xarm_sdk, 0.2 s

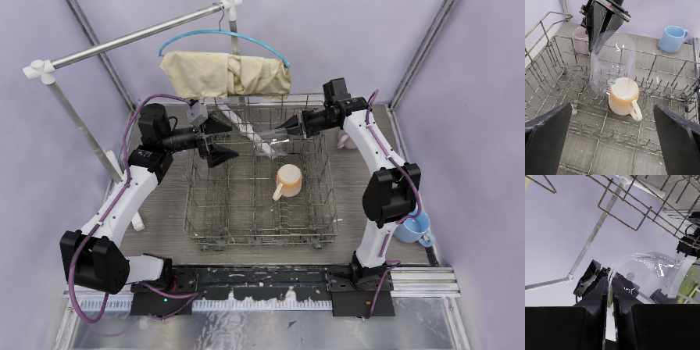R 384 -60 288, 13 84 -52, -84 -19 -51, 7. L 312 82 337, 25 -97 -8, -97 -25 2, 87. Camera -164 -9 970, 50 0 -87, -1 -100 -1
right.set_servo_cartesian([383.6, -60.3, 288.0, -135.6, 42.9, -43.8])
right.set_gripper_position(64)
left.set_servo_cartesian([312.0, 81.7, 336.9, 163.8, -85.5, -59.2])
left.set_gripper_position(838)

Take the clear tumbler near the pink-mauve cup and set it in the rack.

right.set_servo_cartesian([380.7, -37.3, 301.7, -132.5, 49.8, -40.0])
right.set_gripper_position(0)
left.set_servo_cartesian([312.0, 81.7, 336.9, 163.6, -85.4, -58.9])
left.set_gripper_position(850)
